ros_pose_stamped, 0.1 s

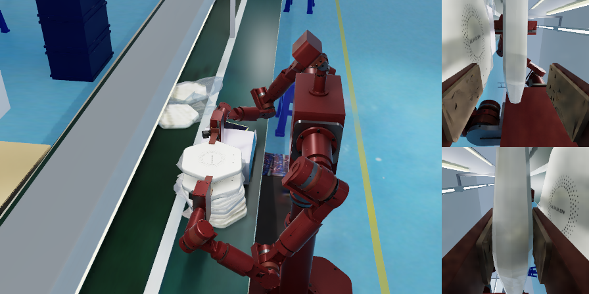R 373 -2 233, 4 100 -1, 0 -1 -100, 20. L 347 238 231, -6 -100 0, 1 0 100, 47. Camera 122 1552 1300, 11 -82 -56, -99 -14 0
right_pose: {position: {x: 0.3730, y: -0.0021, z: 0.2326}, orientation: {x: -0.711, y: 0.012, z: -0.014, w: 0.703}}
right_gripper: {position: 0.0198}
left_pose: {position: {x: 0.3474, y: 0.2381, z: 0.2306}, orientation: {x: 0.706, y: -0.018, z: -0.023, w: 0.708}}
left_gripper: {position: 0.0471}

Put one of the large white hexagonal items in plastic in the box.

right_pose: {position: {x: 0.3731, y: -0.0032, z: 0.2354}, orientation: {x: -0.709, y: 0.012, z: -0.015, w: 0.705}}
right_gripper: {position: 0.0005}
left_pose: {position: {x: 0.3475, y: 0.2381, z: 0.2306}, orientation: {x: 0.706, y: -0.018, z: -0.023, w: 0.708}}
left_gripper: {position: 0.0465}
